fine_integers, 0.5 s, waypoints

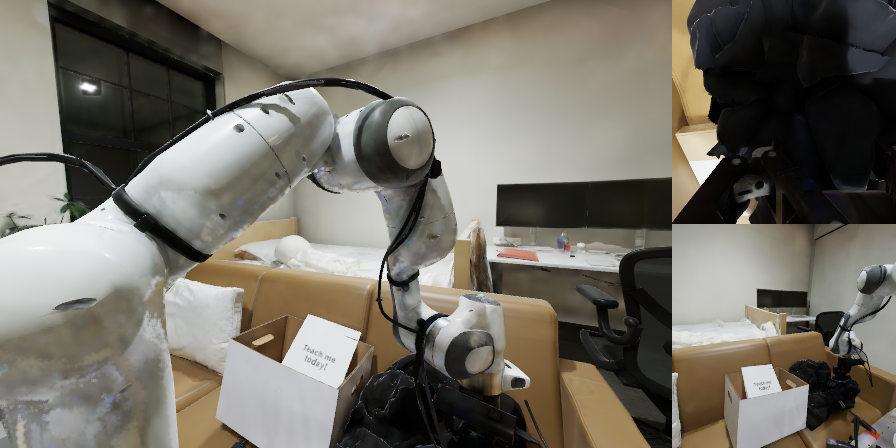R 478 -334 183, 0 0 -100, 26 97 0, 56. Camera -121 -304 721, 90 44 -8, 44 -90 -1
47827,-33447,18338,4088,31140,-21,5563

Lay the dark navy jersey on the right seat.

47624,-33438,19158,4151,31207,41,8460
